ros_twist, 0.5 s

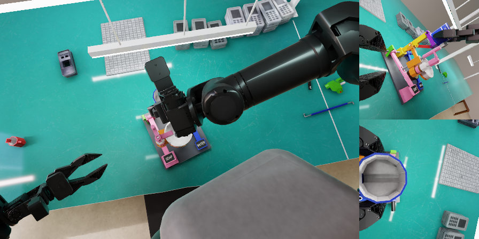R 412 48 228, 48 10 -87, 24 -97 3, 64. L 275 301 151, 37 -89 -28, -85 -20 -48, 36. Camera 168 51 861, 27 -6 -96, -21 -98 0

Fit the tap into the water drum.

right_twist: {linear: {x: -0.001, y: 0.002, z: -0.001}, angular: {x: 0.01, y: 0.00, z: 0.01}}
right_gripper: {position: 0.088}
left_twist: {linear: {x: 0.000, y: 0.000, z: 0.000}, angular: {x: 0.00, y: 0.00, z: 0.00}}
left_gripper: {position: 0.037}
